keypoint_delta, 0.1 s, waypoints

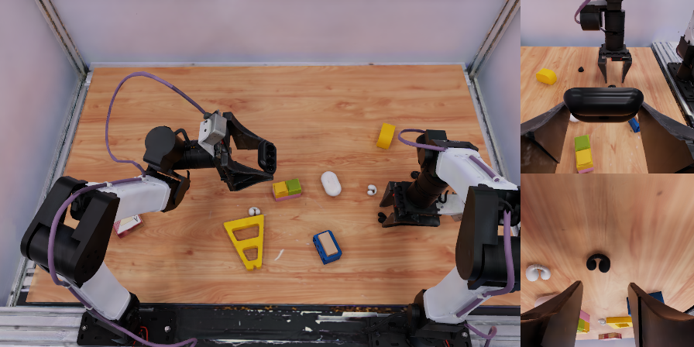R 271 901 412, -12 99 -3, -4 -3 -100, 50. L -7 708 445, 99 -13 -2, -2 -2 -100, 68. Camera 943, -2 86 50, 100 3 0

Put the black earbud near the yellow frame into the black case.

R504519502505499511495502503 L500500499502500541500499460
